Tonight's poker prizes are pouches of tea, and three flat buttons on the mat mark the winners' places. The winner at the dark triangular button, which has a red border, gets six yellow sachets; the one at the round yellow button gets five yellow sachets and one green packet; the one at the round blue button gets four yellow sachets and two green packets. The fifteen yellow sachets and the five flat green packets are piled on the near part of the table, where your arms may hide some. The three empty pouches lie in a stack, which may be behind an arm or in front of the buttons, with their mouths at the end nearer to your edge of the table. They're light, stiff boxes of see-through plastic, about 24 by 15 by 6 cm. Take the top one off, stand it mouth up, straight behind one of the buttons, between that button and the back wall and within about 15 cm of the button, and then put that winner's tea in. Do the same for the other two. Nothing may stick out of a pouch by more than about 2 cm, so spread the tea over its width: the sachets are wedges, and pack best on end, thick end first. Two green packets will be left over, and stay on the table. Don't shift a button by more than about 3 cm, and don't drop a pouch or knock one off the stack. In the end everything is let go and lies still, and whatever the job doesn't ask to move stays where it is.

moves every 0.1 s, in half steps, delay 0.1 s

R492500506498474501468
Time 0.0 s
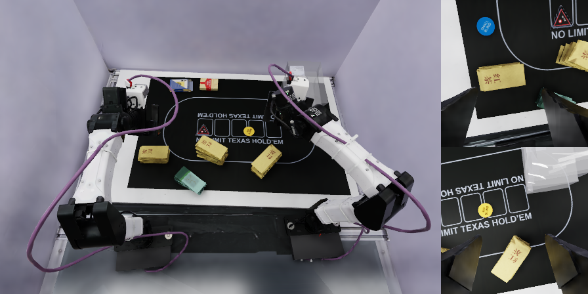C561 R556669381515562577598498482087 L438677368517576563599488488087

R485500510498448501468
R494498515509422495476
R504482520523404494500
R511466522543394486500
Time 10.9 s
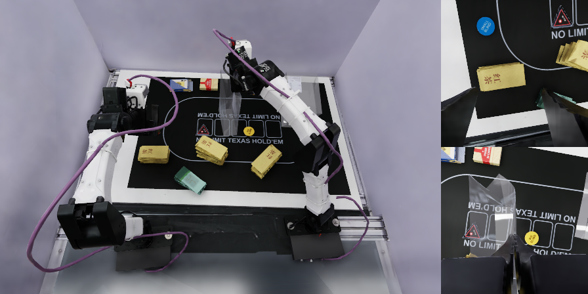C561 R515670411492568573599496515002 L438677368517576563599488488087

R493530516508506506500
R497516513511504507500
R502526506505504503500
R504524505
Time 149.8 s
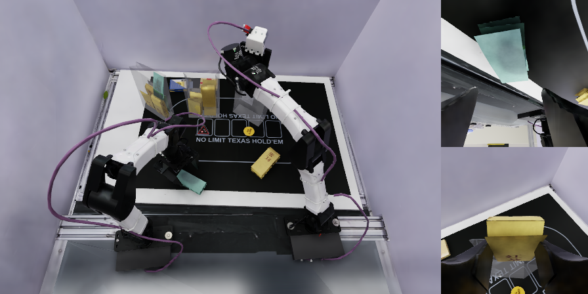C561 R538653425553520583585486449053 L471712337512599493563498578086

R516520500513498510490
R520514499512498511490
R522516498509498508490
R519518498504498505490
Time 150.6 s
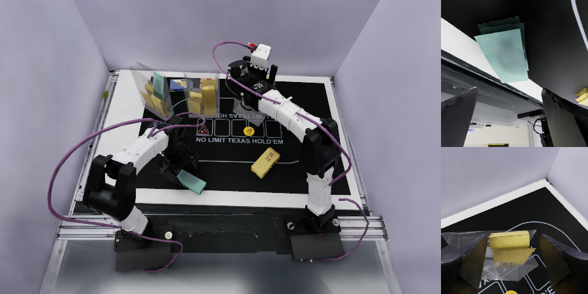C561 R544663423555519582584486447075 L471712337512599493563498578086

R493486501505494506500
R493488501502494506500
R494492499501494504500
R500470484494494499500
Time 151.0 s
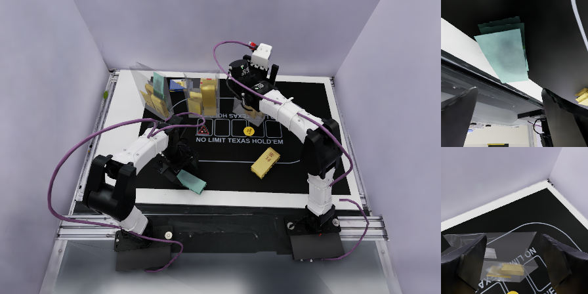C561 R544661423553518583585488448075 L471712337512599493563498578086

R507452468491494495500
R508436441478478479500
R510422421470462467500
R503452407458442449512
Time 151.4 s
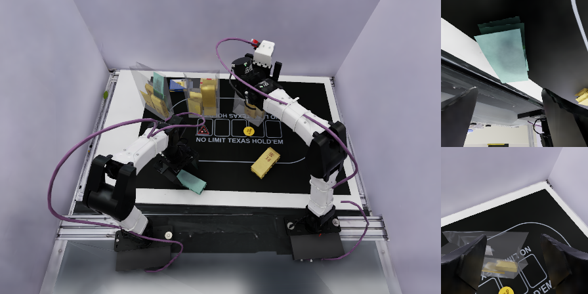C561 R546654418549521585587482455075 L471712337512599493563498578086

R496498397447428435512
R489550402435422424509
R484582412428420416500
R484594415427420415500
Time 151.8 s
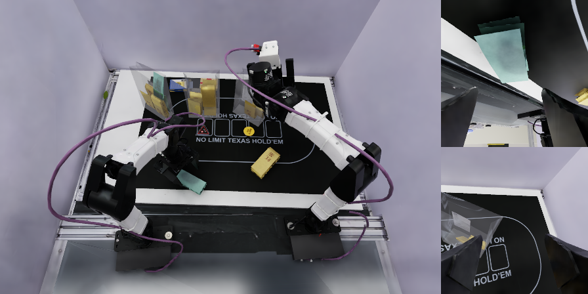C561 R547651402526529592587453490086 L471712337512599493563498578086

R487596409428420416500
R490590407431420420500
R493586407432420421500
R494588411432422421500
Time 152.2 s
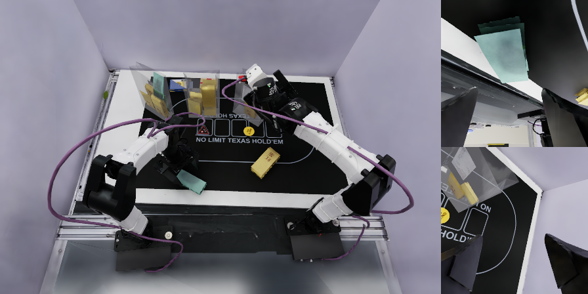C561 R546662388508550586561429536086 L471712337512599493563498578086

R494596411432422421500
R496604413432422421500
R498608413432422421500
R500606415434422423500
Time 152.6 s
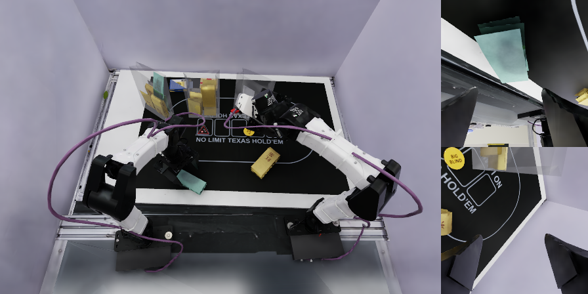C561 R546674375500571570517431570086 L471712337512599493563498578086

R499606418435422424500
R499612420435422424500
R499620423435424421500
R495632429435426421500
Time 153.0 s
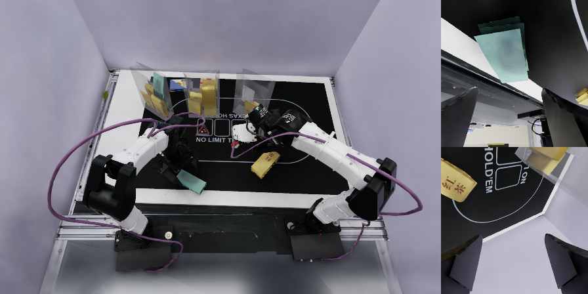C561 R546686363503586551471452582086 L471712337512599493563498578086

R492636431436426423500
R494636443447440435500
R495634453457452448500
R506618464468470461500
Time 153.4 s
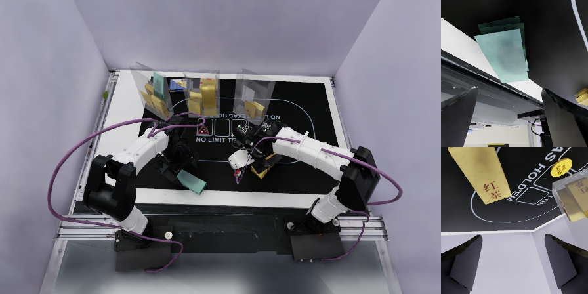C561 R546704354517593533436485575086 L471712337512599493563498578086

R511602473477484472500
R509568482486492483500
R505542488490496488500
R504526489491496489500
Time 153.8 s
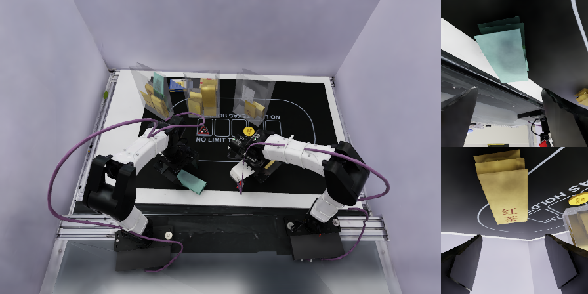C561 R547714352522593529431494572086 L471712337512599493563498578086

R505522488491498489500
R507522486490498488500
R509522485489498486500
R509522485490498488500
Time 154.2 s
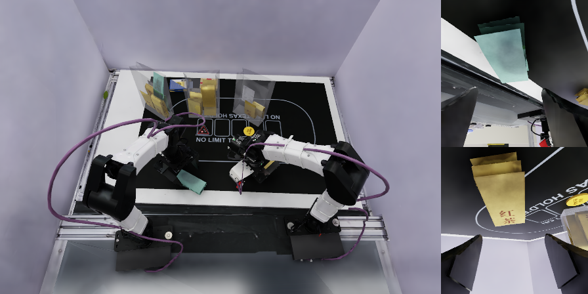C561 R547715352522593528431494572086 L471712337512599493563498578086

R505514488492498491500
R506504492495500494500
R508498494
R507498496
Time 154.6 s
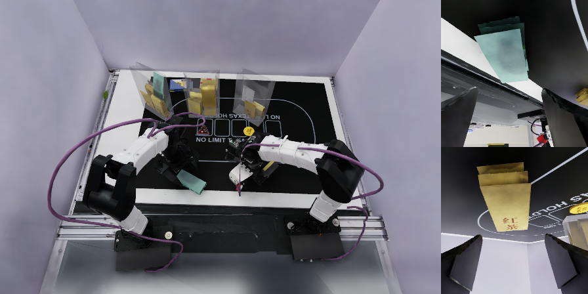C561 R547717351525593526430499571086 L471712337512599493563498578086

R503498497
hold
hold
hold
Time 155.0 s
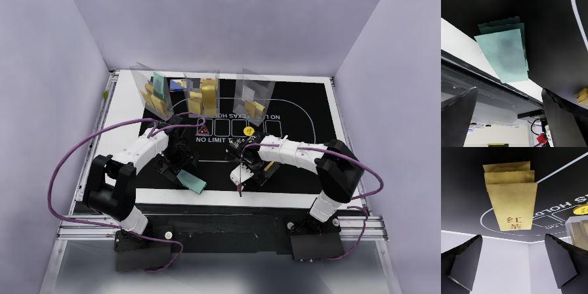C561 R548716350526593525430501571086 L471712337512599493563498578086

R497498503
R497498503
R497498503
R497498503
R497498503
R497498503
R497498503
R497498503
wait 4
R492514506503498503500
R486528511507496505500
R489550512505494503500
R496568508504492502500
R506570501500492497500
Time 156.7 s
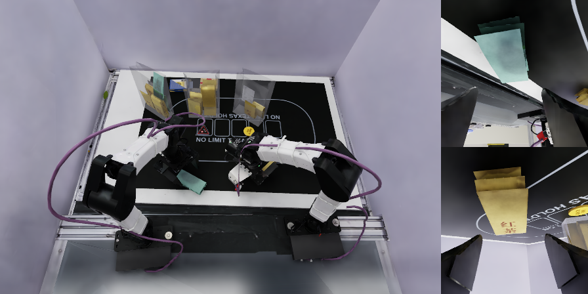C561 R546721352523594527430497571086 L471712337512599493563498578086

R510560500501492494500
R507544499501492494500
R512538498499492493500
R512526498499492493500
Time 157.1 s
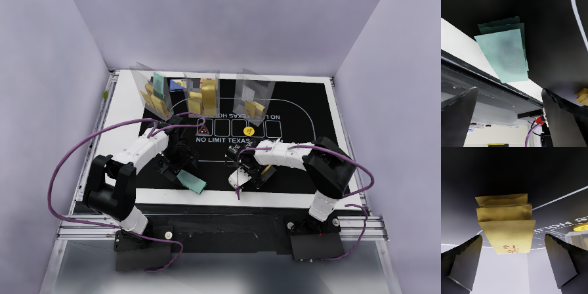C561 R546728351524594526429499571086 L471712337512599493563498578086

R513520497499492493500
R512512498501494494500
R512510498501494494500
R513508497501494494500
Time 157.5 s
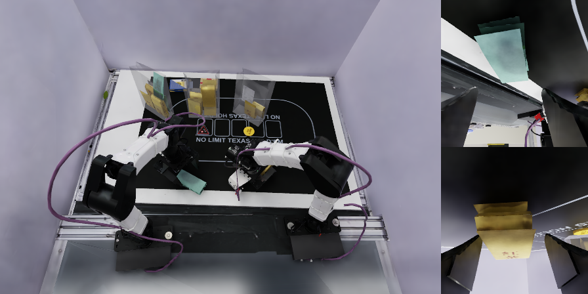C561 R546729351524594526429499570086 L471712337512599493563498578086

R513510497501494494500
R513508497501494494500
R506502501
hold
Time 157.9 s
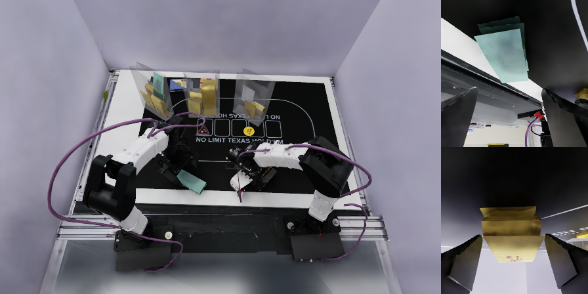C561 R548731350526593526427502569086 L471712337512599493563498578086

R498496501
hold
hold
hold
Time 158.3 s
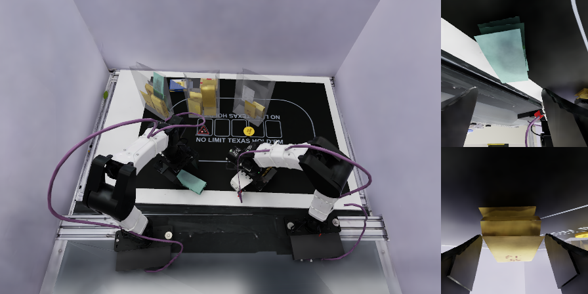C561 R548730351526593527427501568086 L471712337512599493563498578086

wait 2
R500498500500502500460
R500498500500502500460
R500498500500502500460
R500498500500502500482
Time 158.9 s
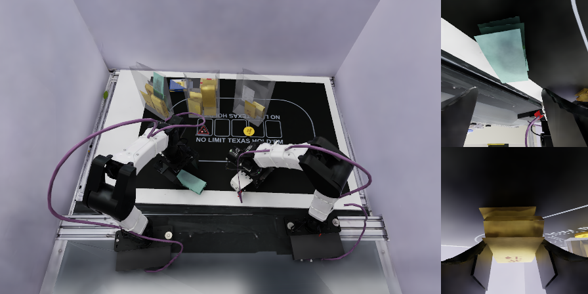C561 R548730351526593527427501568054 L471712337512599493563498578086

R500498500500500500483
R500498500500500500483
R514468491495502494490
R527438483491502486490
R524384491501510492490
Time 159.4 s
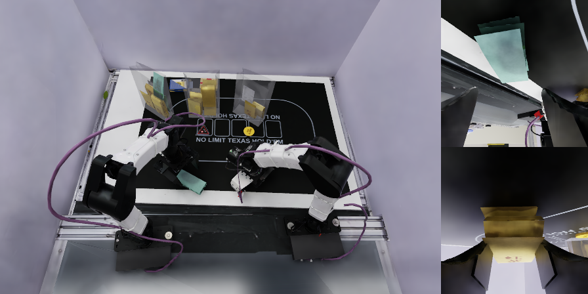C561 R550729349529592525427505568054 L471712337512599493563498578086

R514338504511516501490
R503316532539540519490
R502316550561562533490
R510338556571580542490
